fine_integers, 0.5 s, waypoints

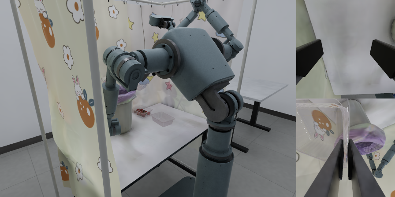R 475 -73 345, 21 67 -71, -88 44 15, 6. L 449 410 139, -1 -1 -100, 0 -100 1, 88. Camera -549 720 665, 72 -60 -34, -64 -77 0
47526,-7333,34455,-12373,21489,6889,571,44859,40959,13923,31336,24,-202,8762

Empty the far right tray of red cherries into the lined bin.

48227,-25481,13032,-15327,22314,518,229,44861,40961,13930,31343,28,-206,8762
